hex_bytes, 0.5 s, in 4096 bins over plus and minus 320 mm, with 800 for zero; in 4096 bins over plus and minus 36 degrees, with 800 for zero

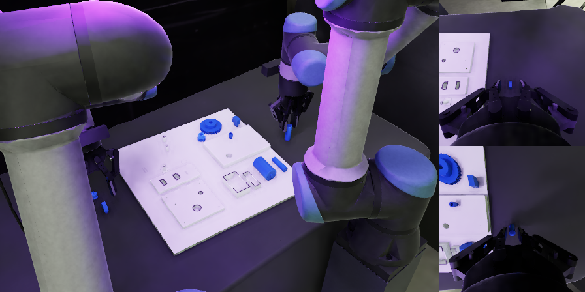R 187 778 1001, 0 100 -1, 85 0 53, 28. L -272 778 741, 25 88 -40, -85 0 -53, 43. Camera 835, 0 65 76, 100 0 0

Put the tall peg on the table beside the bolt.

8037FE774800800800AAF8008008008008008007E3
